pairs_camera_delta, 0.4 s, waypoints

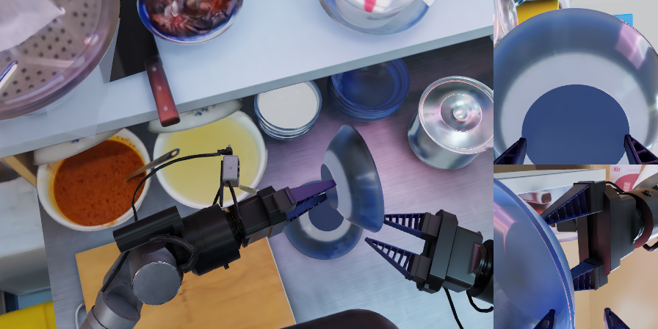R 188 97 782, -94 -32 14, -35 87 -35, 35. L 119 40 810, 90 -41 16, 2 -33 -94, 69. Camera 1084, 0 -37 -93

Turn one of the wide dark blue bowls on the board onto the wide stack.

R: position x=+0 y=+0 z=+0 grip=+1 | L: position x=+0 y=-2 z=-2 rotation rx=+0.3 ry=+0.2 rz=-0.2 grip=-25
